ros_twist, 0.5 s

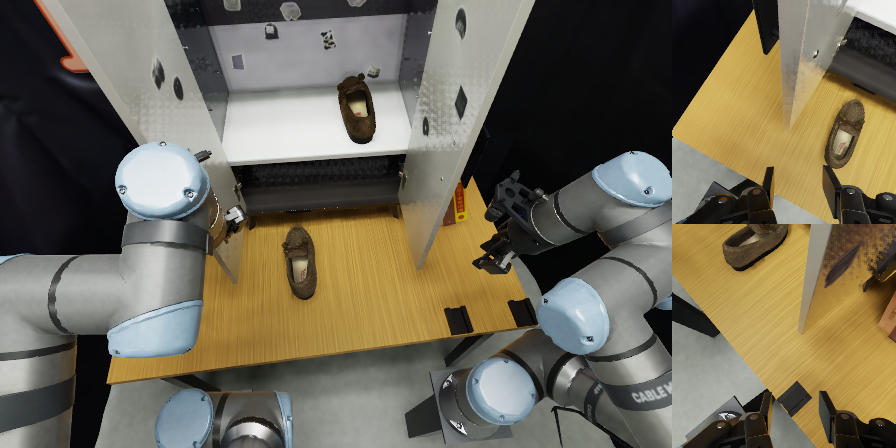R 230 -303 350, 18 27 -95, 78 -63 -3, 43. L 247 209 455, 33 18 -93, 50 -87 1, 44. Camera -83 9 987, 55 -3 -84, -9 -100 -2

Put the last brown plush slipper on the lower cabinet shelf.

right_twist: {linear: {x: -0.007, y: 0.233, z: -0.113}, angular: {x: -0.25, y: 0.35, z: -0.20}}
right_gripper: {position: 0.044}
left_twist: {linear: {x: -0.003, y: 0.150, z: -0.115}, angular: {x: -0.26, y: 0.45, z: -0.02}}
left_gripper: {position: 0.044}
